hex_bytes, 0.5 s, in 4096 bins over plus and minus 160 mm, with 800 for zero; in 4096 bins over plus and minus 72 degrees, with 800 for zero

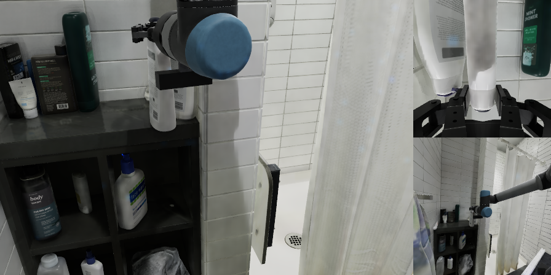R -92 89 659, -38 5 92, -92 0 -38, 31. Camera 585, 0 44 90, 100 0 0

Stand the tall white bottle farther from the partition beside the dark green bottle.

78A8228188007F9802FFC
